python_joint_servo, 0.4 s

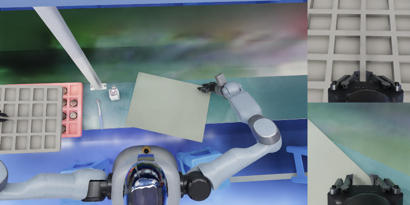R joints -134 -32 63 78 94 -19 -25, 538 -364 15, 31 35 -88, 52 -84 -16, 40. L joints 69 36 0 -60 -56 -41 84, 301 678 297, 1 -18 -98, -100 -3 0, 14. Camera 145 1 1429, 20 -4 -98, -1 -100 4
right.servo_j([-2.347, -0.566, 1.094, 1.365, 1.632, -0.337, -0.433])
right.gripper.move(0.040)
left.servo_j([1.211, 0.623, 0.001, -1.041, -0.978, -0.710, 1.461])
left.gripper.move(0.014)

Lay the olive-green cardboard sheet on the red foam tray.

right.servo_j([-2.336, -0.542, 1.082, 1.405, 1.631, -0.348, -0.410])
left.gripper.move(0.000)
